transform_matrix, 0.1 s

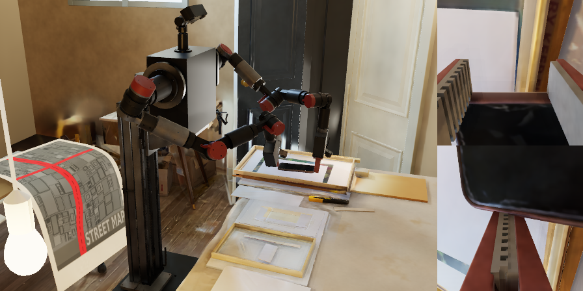R 387 181 85, 6 53 -85, 5 -85 -53, 0. L 557 192 87, -5 -1 -100, 6 -100 0, 39. Base. Head 0 58. Camera 799 -1669 853, -32 88 -34, 94 34 0
right matrix: 0.997 0.050 0.058 0.387 0.011 -0.847 0.531 0.181 0.076 -0.529 -0.845 0.085; gripper: 0.000
left matrix: 0.997 0.063 -0.051 0.557 0.063 -0.998 -0.007 0.192 -0.052 0.003 -0.999 0.087; gripper: 0.039
base: 0.000 0.000 0.000
head: 0.000 1.012

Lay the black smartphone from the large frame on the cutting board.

right matrix: 0.997 0.050 0.058 0.387 0.012 -0.847 0.531 0.181 0.076 -0.529 -0.845 0.085
left matrix: 0.997 0.063 -0.051 0.557 0.063 -0.998 -0.007 0.192 -0.051 0.004 -0.999 0.087; gripper: 0.040
base: 0.000 -0.010 0.000
